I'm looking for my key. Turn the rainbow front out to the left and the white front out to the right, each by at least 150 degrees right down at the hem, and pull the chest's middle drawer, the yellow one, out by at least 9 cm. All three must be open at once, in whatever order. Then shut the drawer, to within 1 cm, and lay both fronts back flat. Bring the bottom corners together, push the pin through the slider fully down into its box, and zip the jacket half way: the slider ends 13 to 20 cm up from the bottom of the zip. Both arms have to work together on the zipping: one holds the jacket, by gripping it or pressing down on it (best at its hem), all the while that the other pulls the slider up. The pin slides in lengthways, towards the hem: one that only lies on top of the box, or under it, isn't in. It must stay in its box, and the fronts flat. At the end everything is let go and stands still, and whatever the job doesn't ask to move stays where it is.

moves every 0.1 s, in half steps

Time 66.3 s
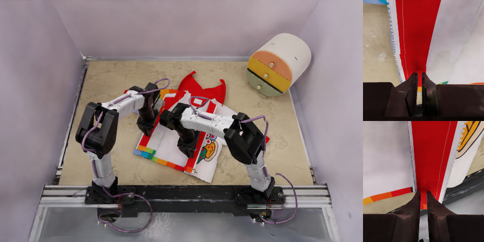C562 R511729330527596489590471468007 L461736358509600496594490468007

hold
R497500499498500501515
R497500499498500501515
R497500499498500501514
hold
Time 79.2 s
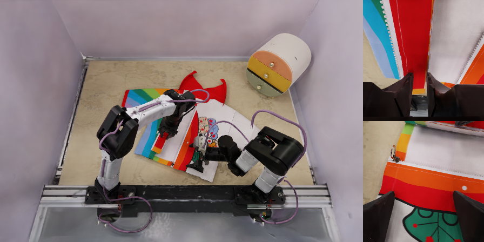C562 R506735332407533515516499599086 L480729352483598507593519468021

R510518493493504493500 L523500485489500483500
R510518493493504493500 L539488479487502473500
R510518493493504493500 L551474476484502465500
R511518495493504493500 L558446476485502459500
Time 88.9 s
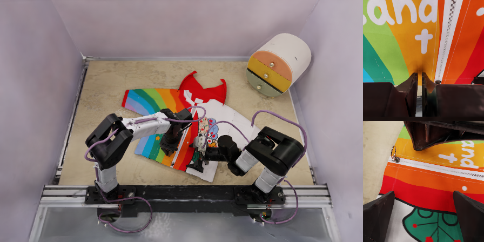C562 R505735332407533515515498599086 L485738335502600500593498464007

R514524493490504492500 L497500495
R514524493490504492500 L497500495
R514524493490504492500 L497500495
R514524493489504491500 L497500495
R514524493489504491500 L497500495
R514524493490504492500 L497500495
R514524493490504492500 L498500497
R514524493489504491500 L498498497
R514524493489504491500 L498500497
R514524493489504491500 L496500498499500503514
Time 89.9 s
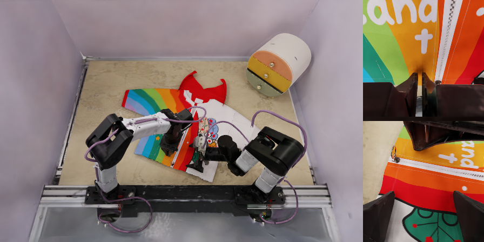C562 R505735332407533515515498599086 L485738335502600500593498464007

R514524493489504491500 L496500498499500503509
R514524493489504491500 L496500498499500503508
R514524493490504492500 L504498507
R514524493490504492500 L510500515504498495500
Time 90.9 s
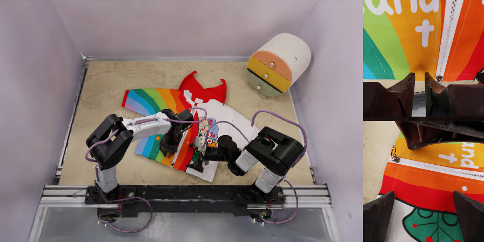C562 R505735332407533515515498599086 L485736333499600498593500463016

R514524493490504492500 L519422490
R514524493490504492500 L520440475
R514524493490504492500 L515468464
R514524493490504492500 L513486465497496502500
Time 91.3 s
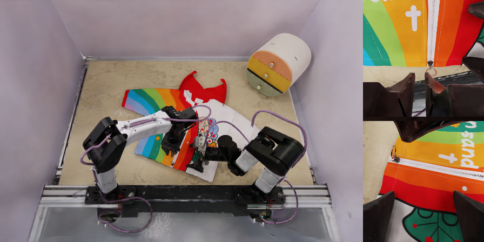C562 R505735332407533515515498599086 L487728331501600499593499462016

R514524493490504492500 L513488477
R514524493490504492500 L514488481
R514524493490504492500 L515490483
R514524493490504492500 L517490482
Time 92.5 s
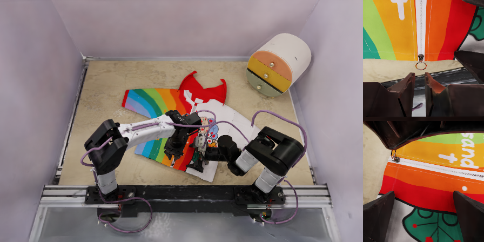C562 R505735332407533515515498599086 L490728326500600499594500465016

R514524493490504492500 L502494499
R514524493490504492500 L500496500
R514524493490504492500
R514524493490504492500
R514524493490504492500
R514524493490504492500
R514524493490504492500
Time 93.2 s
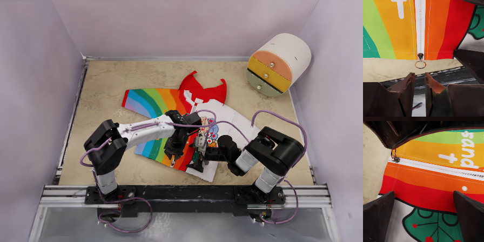C562 R505735332407533515515498599086 L491727326500600499594500465016

R514524493490504492500
R514524493490504492500
R514524493490504492500
R514524493490504492500 L500512500500500500519
R514524493490504492500 L502522499500500500519
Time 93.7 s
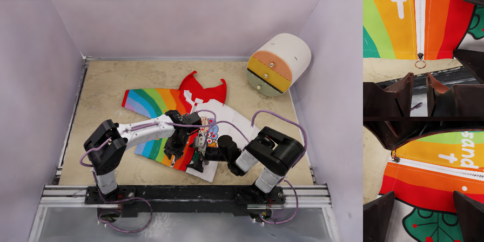C562 R505735332407533515515498599086 L491727326500600499594500465027

R514524493490504492500 L502524499500500500514
R514524493490504492500 L498530497
R514524493490504492500 L497536495
R514524493490504492500 L493540493
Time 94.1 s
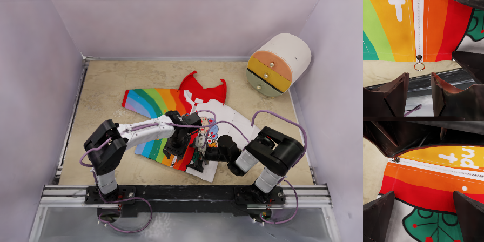C562 R505735332407533515515498599086 L491728327501600500594499465034

R514524493490504492500 L494540494
R514524493490504492500 L494540494
R514524493490504492500 L494540494
R514524493490504492500 L494540494
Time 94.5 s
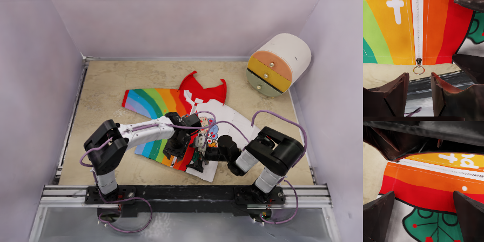C562 R505735332407533515515498599086 L491730327502600500594498465034

R514524493490504492500 L493538493
R514524493490504492500 L493536493497498507500
R514524493490504492500 L490534492497498507500
R514524493490504492500 L490534492497500507500
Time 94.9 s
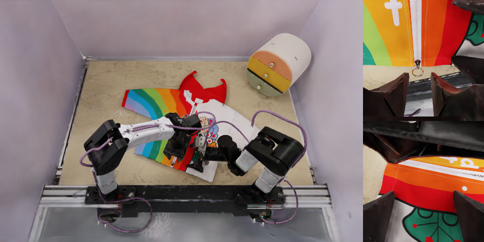C562 R505735332407533515515498599086 L492730327503600501594498465034

R514524493490504492500 L488532493497500507500
R514524493490504492500 L488530493497500507500
R514524493490504492500 L491526494496500505500
R514524493490504492500 L495520496
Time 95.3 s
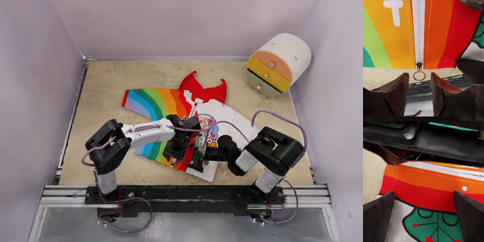C562 R505735332407533515515498599086 L490733326501600499594499465034

R514524493490504492500 L499510498
R514524493490504492500
R514524493490504492500
R514524493490504492500
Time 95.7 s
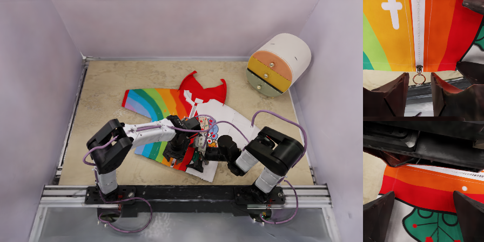C562 R505735332407533515515498599086 L491734326501600499594499465034

R514524493490504492500
R514524493490504492500
R514524493490504492500 L497498499498500501465
R514524493490504492500 L497498499498500501465
R514524493490504492500 L498498501500500500477
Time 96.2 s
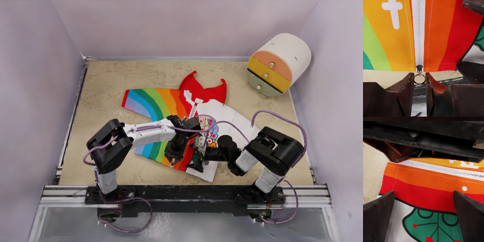C562 R505735332407533515515498599086 L491734326501600499594499465018

R514524493490504492500 L498498501500500500482
R514524493490504492500 L498498501500500500482
R514524493490504492500 L498498501500500500482
R514524493490504492500
R514524493490504492500
R514524493490504492500
R514524493490504492500
R514524493490504492500
R514524493490504492500
R514524493490504492500
R514524493490504492500
R514524493490504492500
R514524493489504491500
R514524493490504492500
R514524493490504492500
R514524493490504492500
R513524491490504492500 L503498505
R515524490490502492500 L505498511
R514524488490502492500 L510498527
R513524487490500492500 L518498541
R513524487489500491500 L525500563
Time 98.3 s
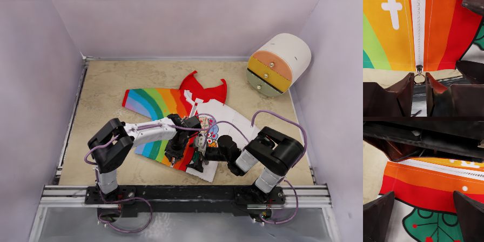C562 R505735333407534516516497599086 L491734327499600497594500465018

R512524485490498492500 L531502580
R511524481490496492500 L539502592
R511522476488494493500 L543500598507502496490
R510522475490492492500 L544500600508502494490
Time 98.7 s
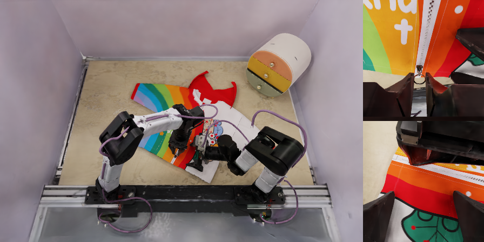C562 R506735334408534518518498598086 L494734336498600495594501466018

R508520473491492494500 L542500600508502494490
R508520473491490494500 L536500598508502494490
R508520473491490494500 L532500592507502496490
R508520473491492494500 L522502574505502497490
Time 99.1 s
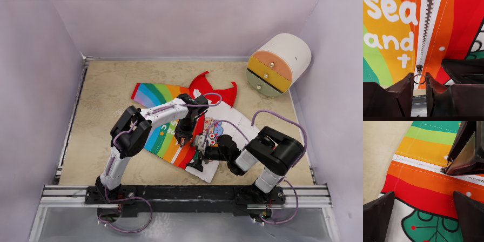C562 R506735334408535518518498598086 L501734348500600497594499466018

R508520473491490494500 L515504562
R508520473491490494500 L508504552
R510520475491492494500 L506502549
R508520473491490494500 L505502547
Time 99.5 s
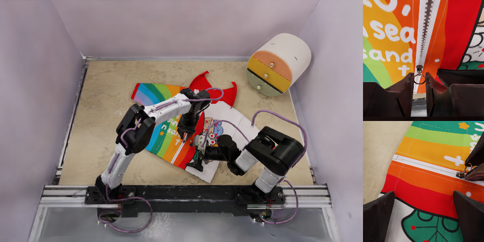C562 R506735334408535518518498598086 L503734353501600496594498466018

R508520473491490494500 L503504544
R508520473491492494500 L499504542
R508520473491490494500 L499504542506502501490
R508520473491492494500 L499504542506502501490
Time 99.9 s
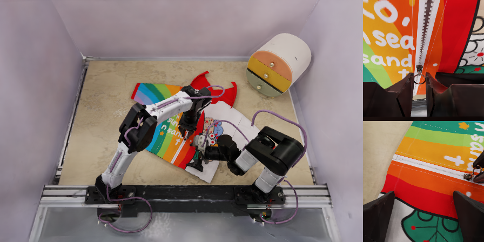C562 R506735334408535518518498598086 L504734356501600496594497466018

R508520473491492494500 L497504543506502501490
R508520473491490494500 L496506538507500503490
R510520475491492494500 L493506533507500503490
R510520475491492494500 L491506530507500503490
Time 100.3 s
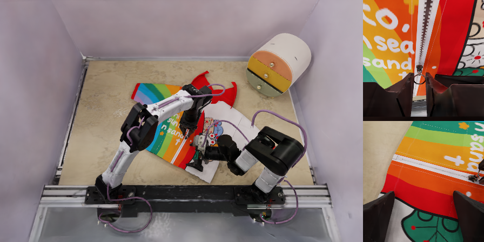C562 R506735334408535518518498598086 L505734357501600496594497465018

R508520473491490494500 L491506530507500503490
R508520473491490494500 L491504530507500503490
R508520473491492494500 L491506530507500503490
R508520473491492494500 L492506527507500503490
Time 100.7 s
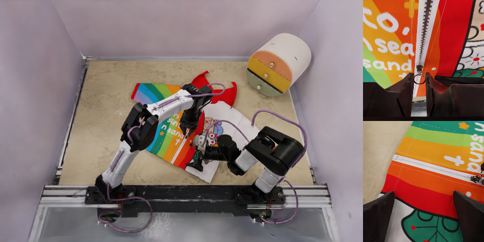C562 R506735334408535518518498598086 L506734358502600496594497465018

R508520473491492494500 L490504521
R511520473491492494500 L489502517
R511520473491492494500 L490500514
R511520473491492494500 L489500512
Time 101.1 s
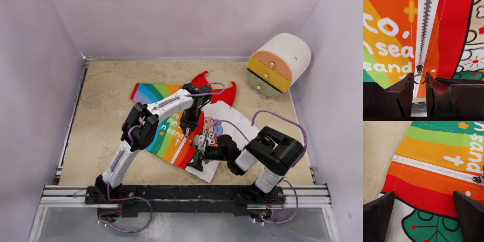C562 R506735334408535518518498598086 L506735359502600497594497465018

R510520472491492494500 L489500509
R510520472491492494500 L491500508
R510520472491492494500 L492500506
R510522472491492494500 L492500506
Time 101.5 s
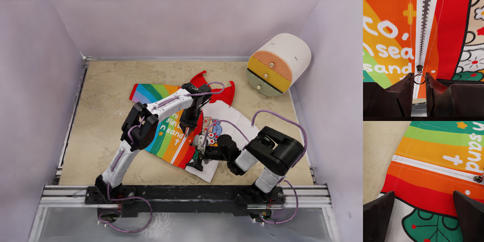C562 R506735334408534518518497598086 L505735360502600497594497465018

R510520472491492494500 L493500504
R512522471488492493500 L494500502
R513522472488492493500 L496500501
R512522471488492493500
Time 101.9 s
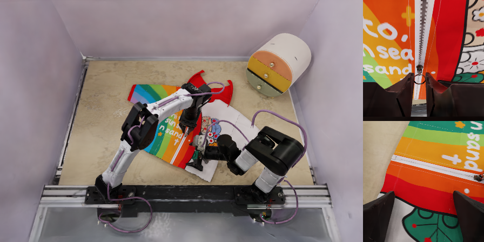C562 R506735334408534518518497598086 L505735361501600499594499465018

R512522471488492493500
R512522471488492493500
R512522471488492493500
R512522471488492493500
R511522469488492493500
R508522466488490493500 L494500494499498498490
R507522464488486493500 L490500492499494498490
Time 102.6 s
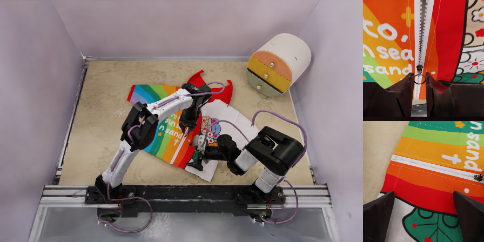C562 R505735334408534518518497598086 L504735361501600499594499465018

R505522463488486493500 L485500488497494499490
R506524462488484493500 L485496484499492498490
R506526458487484492500 L488490482499490498490
R505526456487482492500 L487488480501490497490
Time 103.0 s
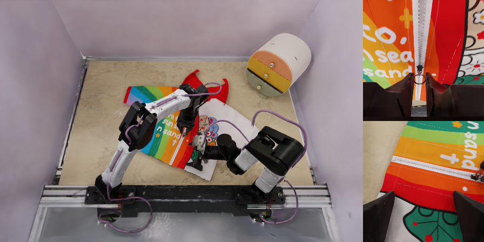C562 R505735334407534516516496599086 L502736361500600499594499467018

R506526458487484492500 L492490481499490498490
R506526458486486493500 L495492484499492498490
R507526460486488493500 L499492484497494499490
R508526461486488493500 L500492486
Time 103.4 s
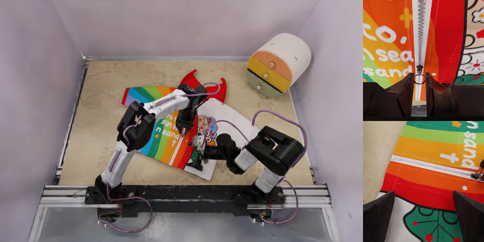C562 R505735334407534515514495599086 L501736360501600500595499469018

R508526461486488493500 L500492486
R508524461486488493500 L500492486
R507526460486488493500 L500492486
R508526461486488493500 L500492486
